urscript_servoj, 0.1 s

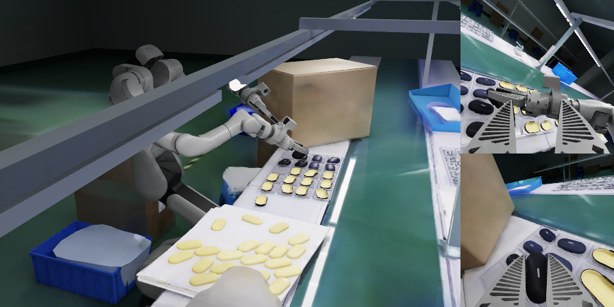R joints -50 10 -42 -80 38 -51 -9, 583 341 92, 48 72 -50, 71 -65 -25, 39. L joints 127 45 -59 -120 -95 58 -21, 441 328 226, 75 -59 -30, -31 -71 63, 88. Camera 971 -1660 803, -33 88 -34, 94 35 0
servoj([-0.8770, 0.1700, -0.7388, -1.4033, 0.6583, -0.8980, -0.1544]) # right
rq_move(173) # right
servoj([2.2159, 0.7893, -1.0235, -2.1026, -1.6593, 1.0104, -0.3735]) # left
rq_move(67) # left

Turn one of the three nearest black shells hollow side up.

servoj([-0.8711, 0.0622, -0.7950, -1.4930, 0.6261, -0.8378, -0.0374]) # right
rq_move(186) # right
rq_move(65) # left
